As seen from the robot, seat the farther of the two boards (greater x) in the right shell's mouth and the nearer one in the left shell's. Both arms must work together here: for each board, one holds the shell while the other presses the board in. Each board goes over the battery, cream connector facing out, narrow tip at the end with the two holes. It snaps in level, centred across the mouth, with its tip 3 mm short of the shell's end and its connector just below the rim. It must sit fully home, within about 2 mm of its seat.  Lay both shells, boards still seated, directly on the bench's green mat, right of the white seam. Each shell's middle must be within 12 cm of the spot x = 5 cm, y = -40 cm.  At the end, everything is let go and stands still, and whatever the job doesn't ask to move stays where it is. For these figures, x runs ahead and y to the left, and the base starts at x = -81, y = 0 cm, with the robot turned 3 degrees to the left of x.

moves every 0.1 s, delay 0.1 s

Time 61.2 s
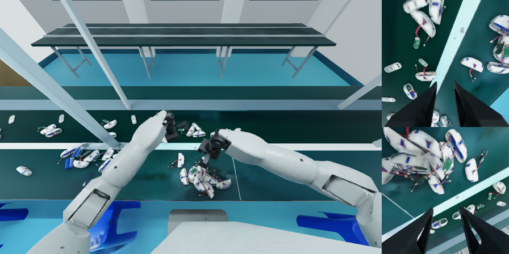C554 R516659323482598509412480543055e624613271 L468660349505599509536507407034e410629254 E500554

B520502499
B519502499
B519502499
B519502499
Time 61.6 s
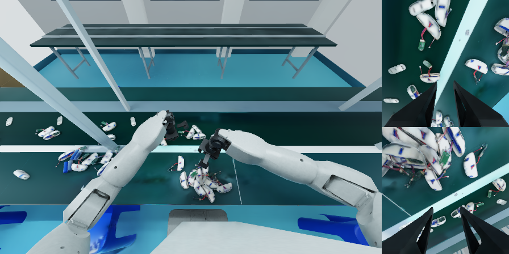C554 R522662318482598509413480544055e629615266 L475662345505599509535507407034e416632251 E500554

B520502499
B520502498
B520501498
B520501499
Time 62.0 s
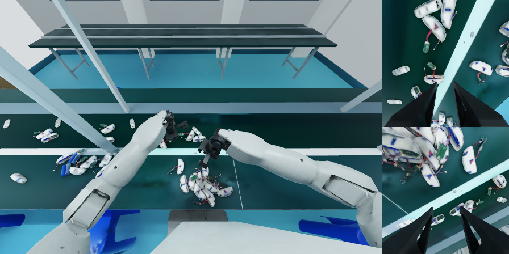C555 R519664317482598509413480544055e626618265 L472665345505599509535507407034e413634250 E500554

B520501499
B520501499
B520501499
B520501499
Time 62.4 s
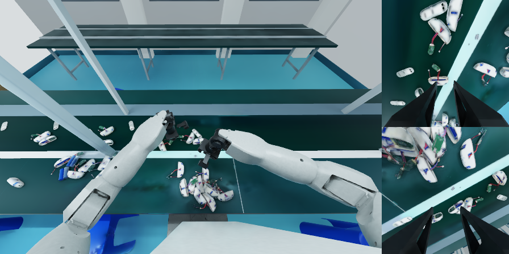C554 R518663319482598509413480544055e625617267 L470664346505599509535507407034e412633251 E500554

B515501499
B510501499
B505500499
hold
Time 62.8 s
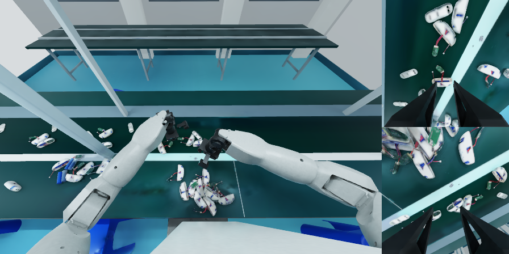C555 R519661316482598509413480544055e626615264 L472662344505599509535507407034e413631249 E500554

hold
hold
R499507513500499500500 L504510508499503500500
R497515525 L508522517497506500500
R497516528 L511524518496506499500
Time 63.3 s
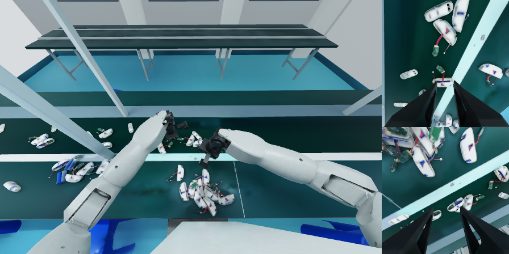C555 R520662317482598508412480544055e626615264 L471663344504600509534507406034e413631249 E500554

R493513528501499501500 L515522518497507499500
R492513527501498501500 L512521519498507499500
R495514526 L511519519497506499500
R497507516 L508512511498503499500
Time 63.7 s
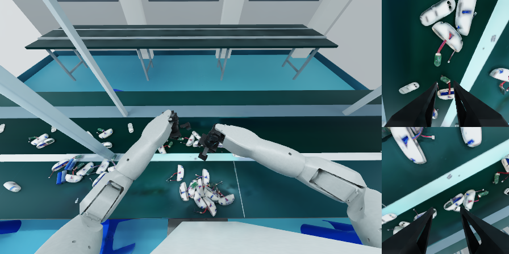C555 R519671330482598509412480543055e621616267 L475675352505600503524502403034e422633255 E500554

R496504513500499500500 L507508510499503499500
R496505513 L507508509499503499500e504493512
R496506514 L505509510499503500500e503492513
R496504511 L503506509499502500500
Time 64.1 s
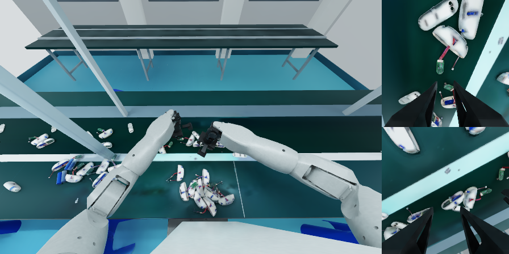C555 R519674336483598508412481543055e618616270 L478681355506600501520500402034e426633258 E500554

R497503509501499500500 L502504508499502500500
R498502508 L503503507
R498501507 L505503506499502499500
R498501507 L505503506
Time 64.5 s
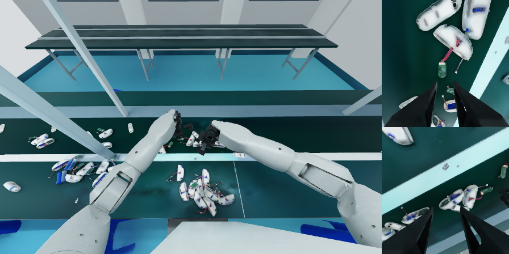C555 R518676339483598509411481542055e616616271 L478683358505600499517498402034e428632261 E500554

R497502507 L504503505e499493508
R497501505 L503501504500501500500e496492507
R497499503 L500498503
R498497501 L497497503
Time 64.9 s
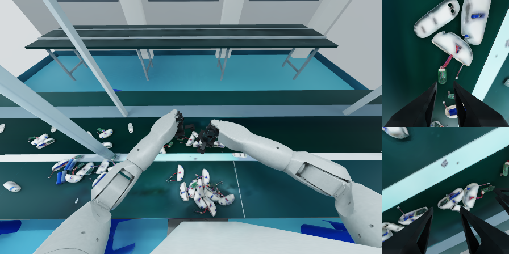C555 R518677341483598509411481542055e615617272 L481686358506600498514497401034e428631263 E500554

R498497501 L498497502
R498497501 L499498502
R498497501 L499498501
R499498500 L500498501
L500498501
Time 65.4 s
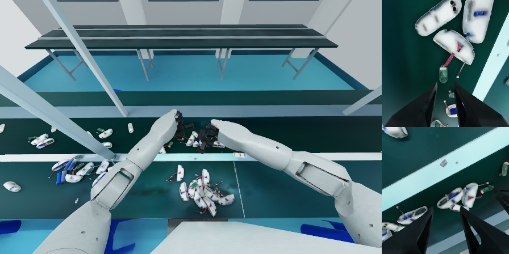C555 R518677341483598509411480542055e614617272 L480685359505600498515497401034e428630263 E500554

L500498501
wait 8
L499507500
L499513501500499501500
L498516500500498502500
R499498500 L502512499
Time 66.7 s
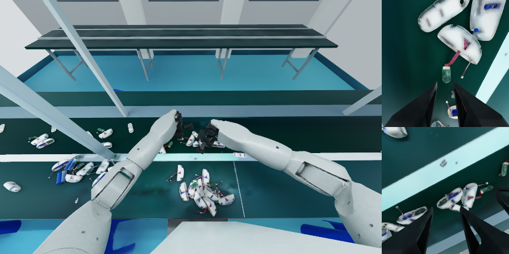C555 R518677341482598509411480542055e614617272 L479687360504600499516499401034e429630263 E500554

L502510498
L501508498500499501500
L501508498
L501508498
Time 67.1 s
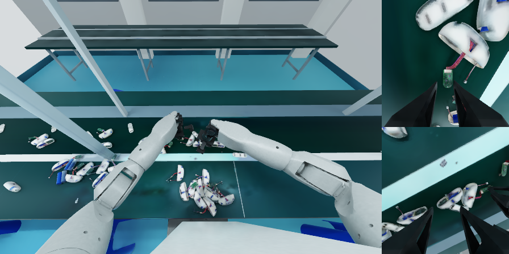C555 R518677341482598509411480542055e614617272 L479691361503600500518500402034e430631263 E500554

L502508497
L502506497
L502504497
L501503498
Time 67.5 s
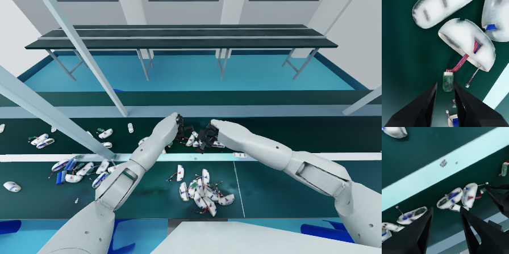C555 R518677341482598509411480542055e614617272 L479694361503600500519500402034e431632263 E500554

L501503497
L501502497
L502501497499501499481
L502501498499501499481
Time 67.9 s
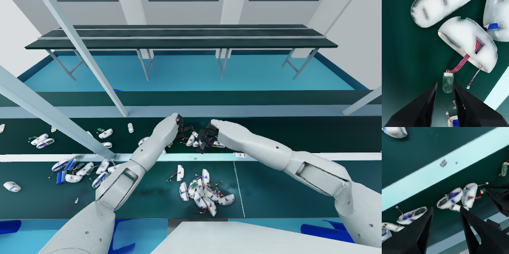C555 R518677341482598509411480542055e614617272 L479694361502600500519500402034e432632263 E500554

L502501498499501500490
L502500498
hold
hold
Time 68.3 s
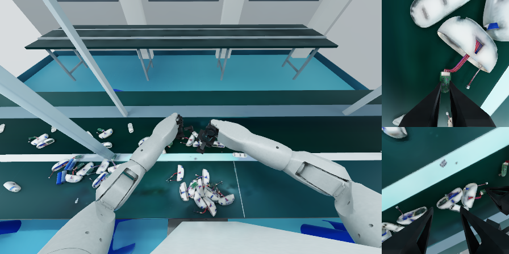C555 R518677341482598509411480542055e614617272 L479695361503600500518499402017e432632263 E500554

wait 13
R494500503500499500500 L500492499500499497500
R488502506 L500486499500498495500
R484503507 L499487498499496489500
R482501507 L496488499499494484500
R483501508 L493492499499493482500
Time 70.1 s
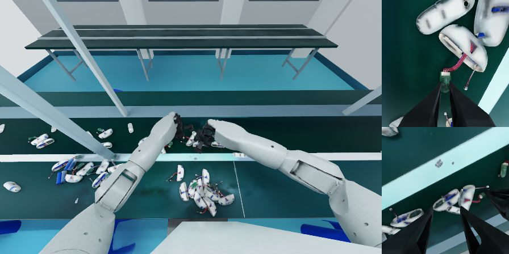C555 R514679343483598509411481541055e610617274 L480691361514599499521496402017e431633261 E500554

R485501508 L493496497498493483500
R485501508500499501500 L496496496498493483500
R485501507 L496494498498493483500
R484502508 L497494498499494483500
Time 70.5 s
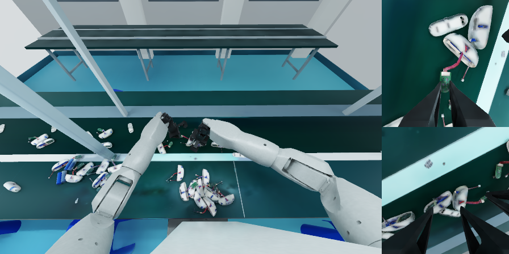C555 R508680345482598508411480541055e604618276 L478689361538592499528487405017e430635256 E500554

R483502508 L496494499499494483500e496502490
R482502508 L494495500499494486500e494500493
R482501508 L490495501499495490500
R489500506 L490496502499497495500
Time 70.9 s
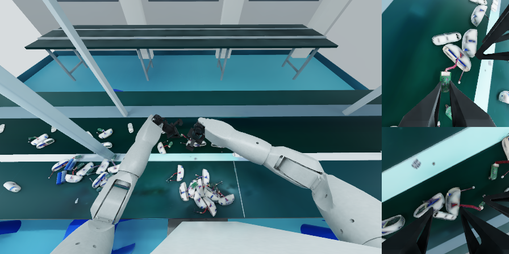C555 R502682348482598508411480541055e598619278 L478686360558582501531479407017e430637253 E500554

R490500505 L492495503500498496500
R491500505500499500500 L493494503500498496500
R492501506 L493493503500498496500
R494499504 L494496502
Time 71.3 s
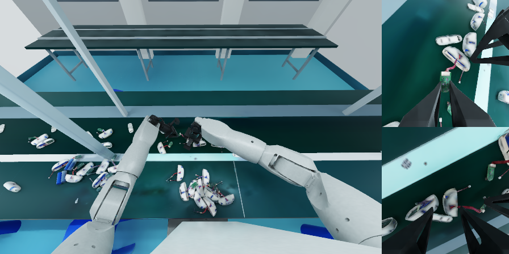C555 R499684350482598508411480541055e594619280 L475685362562578503533477408017e430637252 E500554

R493498504 L495497501500499498500
R494499504 L494496501
R494500504 L493495502500499497500e492496501
R492499504 L494494502500499497500
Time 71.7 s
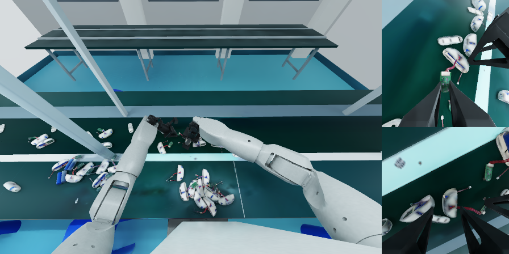C555 R496684351482598508411480540055e592619281 L475685362565576503533476409017e429637252 E500554

R494499503 L491495503
R497498503 L493496502
R499498502 L496496502
R501498502 L497496502
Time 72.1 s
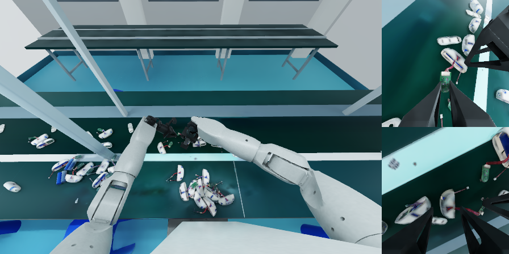C555 R494684351482598508411480540055e590619281 L473685361566575502533474409017e428636252 E500554

R500498501 L497495502
R500497501 L497495502
R500498501 L498496502
R500498501 L498497501
L499497501
L499498500
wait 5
R499503500499495500500 L502501498500497500500
R498508501499490500500 L503504496500495501500
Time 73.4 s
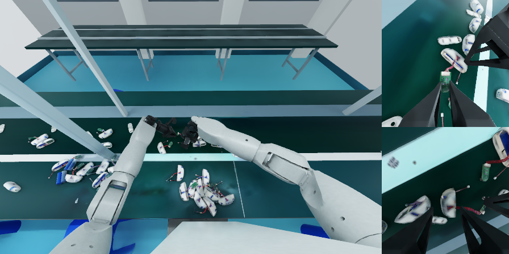C555 R494685352481598508410480539055e589619281 L473685362566575503533474409017e428637252 E500554

R497513502500493500500 L504506495500494501500
R496513503500497500500 L505508492499495501500
R497512501 L506507493499496501500
R497510499 L505504495
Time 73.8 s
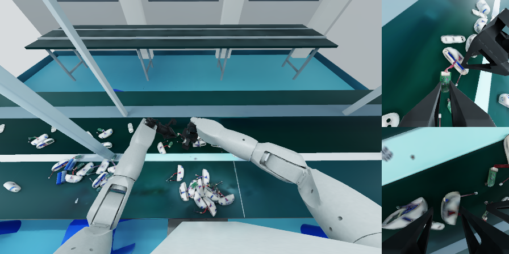C555 R493689353481598506407480532055e587619282 L473686361565576508540475412017e428638249 E500554

R497508499500499500500 L504502496500498500500
R499504500 L503501498
R499505499 L503501498
R498505499 L503500498
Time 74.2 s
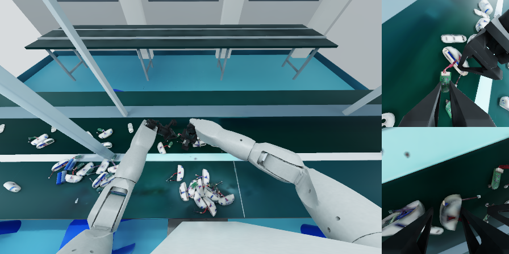C555 R492692353481598506407480530055e585619282 L473687360564576510542475413017e429639247 E500554

R499507499 L502500498
R499506498 L502500498
R499505498 L502500499
R499503498
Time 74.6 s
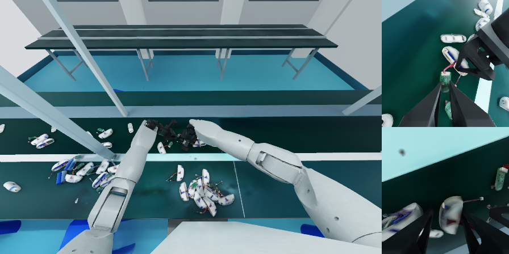C555 R492694354481598506407480530055e584620282 L474688360564576509543475413017e429639247 E500554

R499501498
R499501498500500500460
R499501498500500500460
R500501498499500500460
